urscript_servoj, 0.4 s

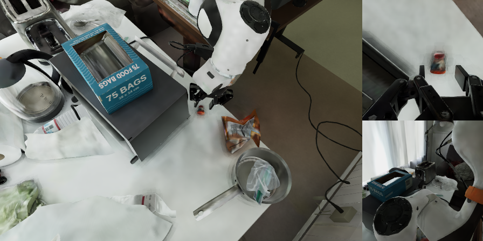R joints 39 26 12 -119 -29 141 27, 379 438 47, 14 -13 -98, -73 66 -19, 50. Camera 663 662 623, -29 -35 -89, -78 62 1
servoj([0.6866, 0.4610, 0.2140, -2.0710, -0.5071, 2.4613, 0.4750])
rq_move(111)

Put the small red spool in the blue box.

servoj([0.6978, 0.5290, 0.1823, -2.0570, -0.5448, 2.5216, 0.5093])
rq_move(109)
